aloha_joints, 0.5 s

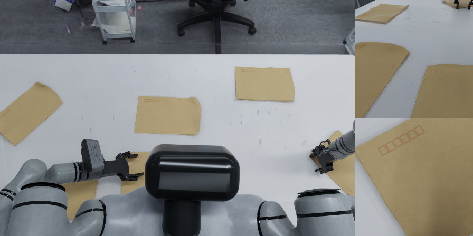R joints 8 69 -101 -73 -111 -78 254, 245 -478 14, 3 1 -100, -99 -16 -3, 47. L joints 11 -79 121 94 64 45 -81, 219 150 43, 29 -75 -60, -94 -34 -2, 64. Camera -49 7 944, 45 1 -89, 1 -100 0
[0.191, -1.375, 2.116, 1.635, 1.125, 0.780, -1.414, 1.00, 0.142, 1.203, -1.764, -1.275, -1.934, -1.354, 4.430, 0.73]

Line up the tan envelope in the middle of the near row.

[0.220, -1.405, 2.092, 1.534, 1.088, 0.881, -1.285, 1.00, 0.140, 1.207, -1.768, -1.274, -1.937, -1.352, 4.429, 0.72]
